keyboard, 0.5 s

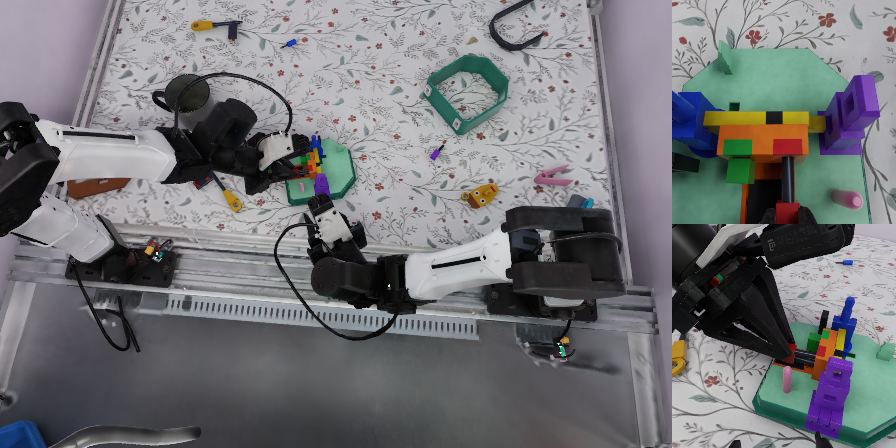R -30 763 264, -45 33 83, 88 -2 48, 35. L -86 801 366, 70 70 13, 17 1 -98, 10. Camera 854, 0 95 31, 100 -1 0

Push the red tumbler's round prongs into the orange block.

L> d15 f2 w2 x10
